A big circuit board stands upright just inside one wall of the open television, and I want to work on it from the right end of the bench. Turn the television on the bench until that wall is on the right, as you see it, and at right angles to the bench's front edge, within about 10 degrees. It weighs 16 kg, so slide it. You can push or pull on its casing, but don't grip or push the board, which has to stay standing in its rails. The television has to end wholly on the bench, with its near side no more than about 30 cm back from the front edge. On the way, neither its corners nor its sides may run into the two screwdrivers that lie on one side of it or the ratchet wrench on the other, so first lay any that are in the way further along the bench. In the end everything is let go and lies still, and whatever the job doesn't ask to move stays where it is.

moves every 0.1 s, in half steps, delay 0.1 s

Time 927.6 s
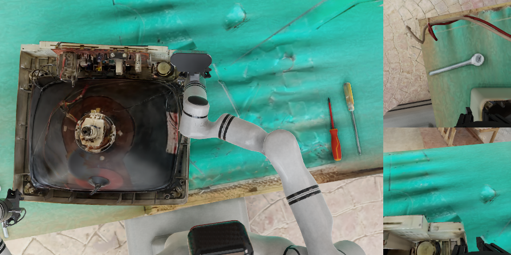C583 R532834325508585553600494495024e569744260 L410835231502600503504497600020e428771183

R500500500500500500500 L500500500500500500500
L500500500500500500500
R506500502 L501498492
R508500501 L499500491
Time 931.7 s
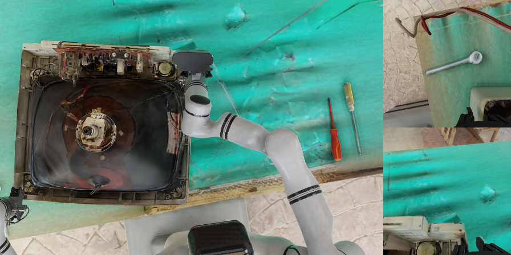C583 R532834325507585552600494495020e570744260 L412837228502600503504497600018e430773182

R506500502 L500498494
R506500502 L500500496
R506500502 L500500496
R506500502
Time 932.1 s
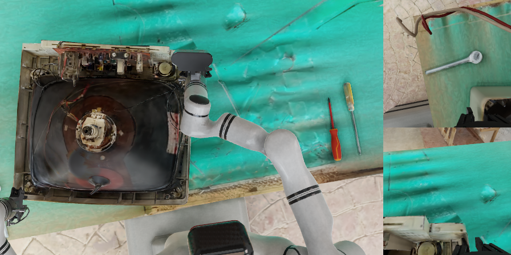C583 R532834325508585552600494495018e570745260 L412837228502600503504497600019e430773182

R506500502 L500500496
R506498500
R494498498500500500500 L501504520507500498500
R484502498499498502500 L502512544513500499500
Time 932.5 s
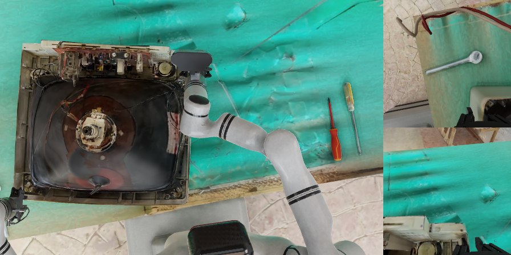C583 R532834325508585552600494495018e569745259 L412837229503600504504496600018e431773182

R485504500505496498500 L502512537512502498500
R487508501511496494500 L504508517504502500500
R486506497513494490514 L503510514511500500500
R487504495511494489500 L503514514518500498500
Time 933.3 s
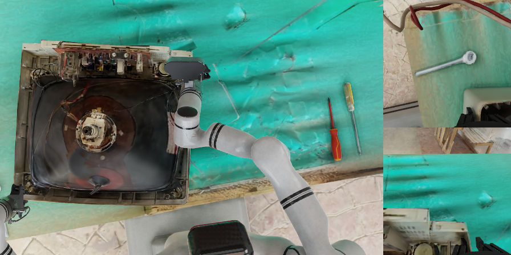C583 R532836326513579560599486496021e565747257 L411841232504599512504488599020e433776180

R552496503500510489500 L508480566519504501500
R560498506501510487500 L509478570520504499500
R560502506500510489506 L509482570520506499500
R565504509501512487500 L507482574522506500500
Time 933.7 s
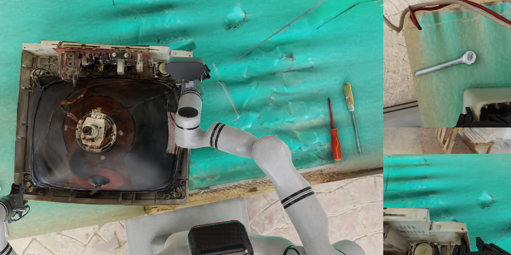C583 R532836326513579560599486496022e565747257 L411841232504599512503488599022e433776180

R570500508501514487500 L510482579523506501500
R569496504501514487500 L510482577523506501500
R569490499501514487500 L509478576523506501500
R566492500500514485500 L509474576523506501500
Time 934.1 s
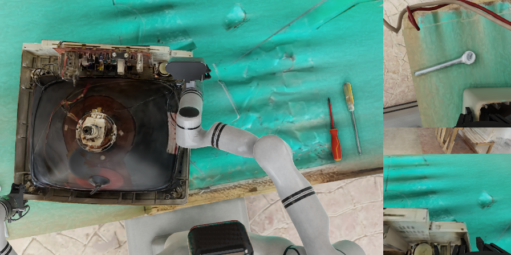C583 R533836325513579560599487496023e566747258 L411840233504599512504487599022e433776181

R565496504500512485500 L507478574522506500500
R558496506501512487500 L507484569519506501500
R557494503500512489500 L507488569519506501500
R558492501500512489500 L507486569519506501500
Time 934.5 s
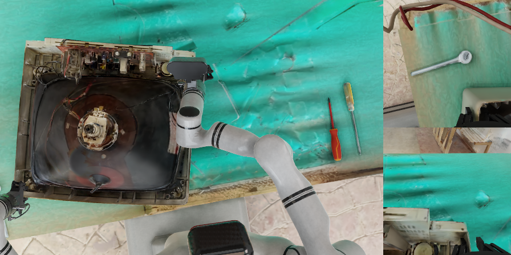C583 R534835325515579559599485495023e566747258 L412840234504599513505487599022e433775181

R559494504500512489500 L507480569519506501500
R560498506501512487500 L507476569520506499500
R562500507500512489500 L507478569520504499500
R561498505500514489500 L508480572521506502500
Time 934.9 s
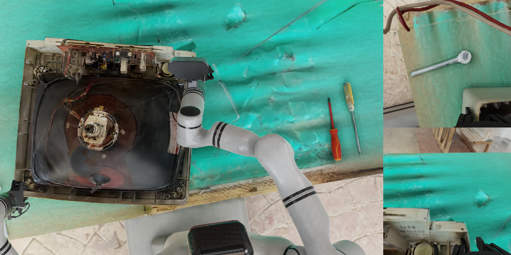C583 R535835325515579559599486495023e566747258 L412840235504599513505487599023e432775182

R561496503500514489500 L507484574521506502500
R561496503499514487500 L509488575521506502500
R562494501499512487500 L509486576522506500500
R560492500501512487500 L509484585523506501500e500502515
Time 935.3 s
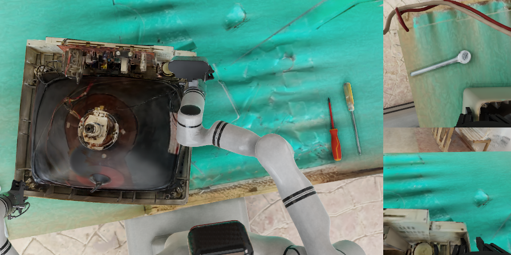C583 R535835325515580558599486494023e567746258 L412840235504599512506488599020e432775183

R562494501501512487500 L509484576522506500500
R561494503501512487500 L510484594527506502500e499498513
R561496505499512487500 L511484575522504500500e498496506
R562500507499512487500 L510478573522506500500
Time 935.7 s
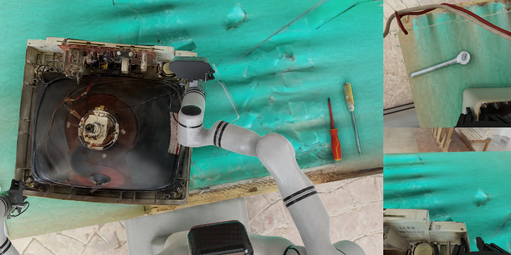C583 R535835325515580558599486494023e567746258 L411839235504599512506488599021e432775183

R560498506501512487500 L511478571522504500500
R500500500500500500500 L500500500500500500500
R500500500500500500500
R500500500 L502498507
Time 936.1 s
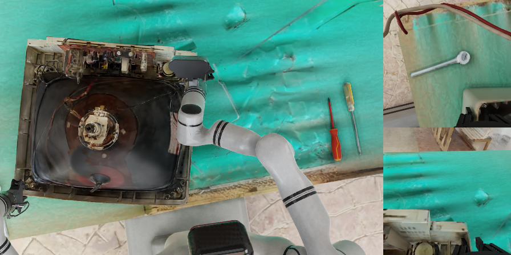C583 R535835325515580558599486494020e567746258 L411839235504599512506488599019e432774183

L501498509
L500498511
L500500511
L501500509
L501500509
L501500509
L501500509
L501500509
L501500509
R513500501499504497500 L503496520506502500500
R526502504500508496500 L502494533513504499500
R541502505501510492500 L504492545515504500500
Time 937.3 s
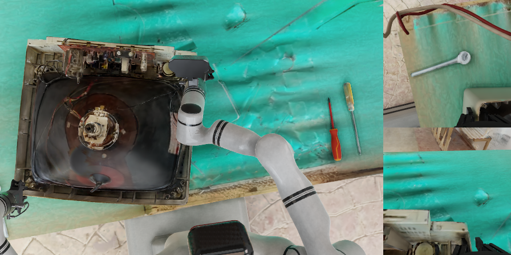C583 R535836325515581557599487493019e566746258 L411839235504599512507487599019e431774182

R555498502500510489500 L504488555517502500500
R558492499501510487500 L503484557517504500500
R562492501501512487500 L504480560517504500500
R561496503501512487500 L504478560517504500500
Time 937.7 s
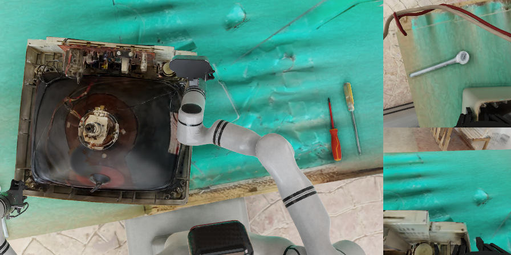C583 R535835325515581557599487492023e567746258 L411839235505599513507487599022e432774182

R559496504501512487500 L505482558517504500500
R561496503499512487500 L504486560517504500500
R561496503499512487500 L506488562517504500500
R562494501499512487500 L506486562517504500500
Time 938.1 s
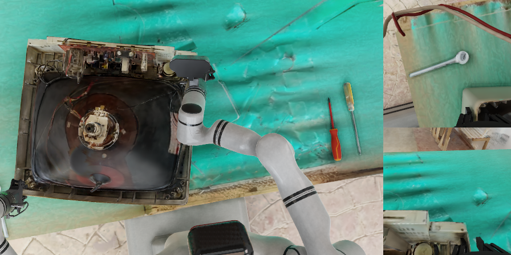C583 R536835325515581557599486492023e567746258 L411839235505599512507487599022e431774183

R564496502498512488500 L505480564519504501500
R566496502498514488500 L505476564519506501500
R565498504499514487500 L506476562517506500500
R564496502501514487500 L505482564517506500500
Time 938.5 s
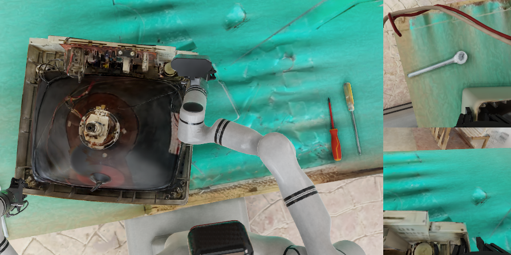C583 R536835325516582556599487492023e568746259 L412839236505599512507487599023e431774184

R565494500501512487500 L504484566519506501500
R566494500499512487500 L505488569519506501500
R568496503499514487500 L506486567519506501500
R563496503499512487500 L506486567519504501500
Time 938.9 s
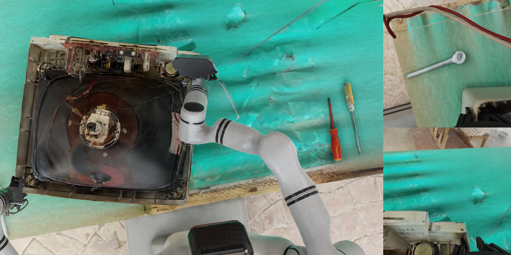C583 R537835324516582555599487491023e568746259 L411838237505599512509487599020e431774185

R566496502499512487500 L506490578519506501500e503504520
R566496502499514487500 L508492572519506501500
R568500503499514487500 L508490594523506501500e501502524
R569500504499514487500 L509488587522506500500e500500522
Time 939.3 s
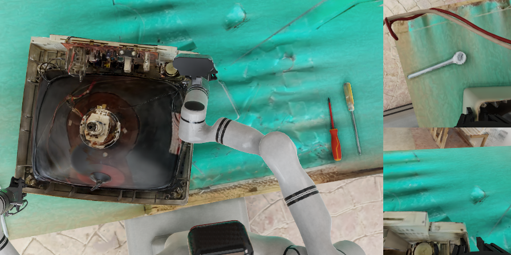C583 R537835324516582555599487490024e568746259 L411838236505599511509489599019e431774185

R570498502497514486500 L511494597523508501500e502502527
R571494500497514486500 L514492579520508499500
R572492498499516487500 L517498616528510500500e504504534
R574496499499516487500 L518496595522508500500e502502522
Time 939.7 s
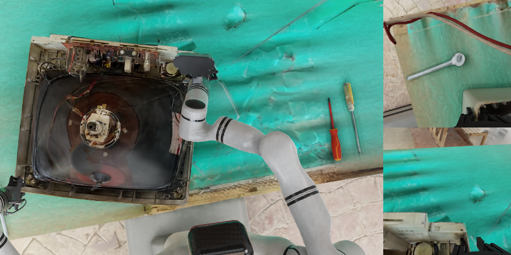C583 R538835324516583554599488489024e568745259 L410838237504599511510488599019e431774186

R575498501498514484490 L516496584520508499500
R570498502498512484490 L519490589525506497500e503504519
R573498501500514485504 L517490582522506498500
R581494497498516482500 L518492595525508497500e502500518
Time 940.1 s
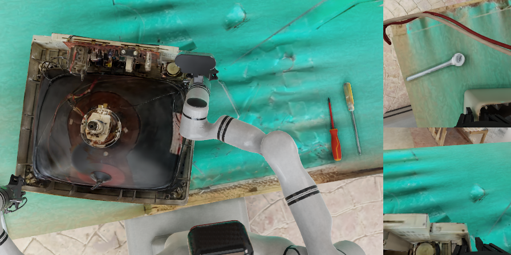C583 R538836324516583553599489489019e569745259 L410839238504599510511490599020e431774187

R576494498498514482500 L520490596525508497500e498498516
R574492497498514482500 L521486601527508498500e501500520
R576494498498514484500 L522482601527508498500e500498522
R579494497496516483500 L525490628531510497500e502500533
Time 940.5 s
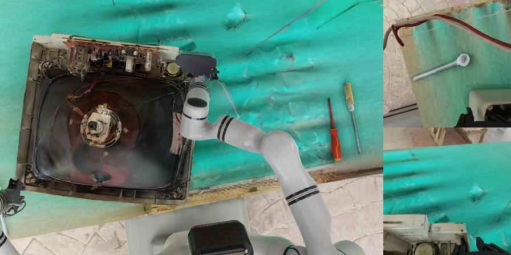C583 R539835324516584552599489488023e569745259 L410838238504599510511490599020e430773187

R578498498496516483500 L524488604525510497500e502502527
R578498498498516482500 L522482591522508498500
R579496497498514482500 L527488629531512497500e504500534
R578490494498514482500 L525494611527510496500e502500527
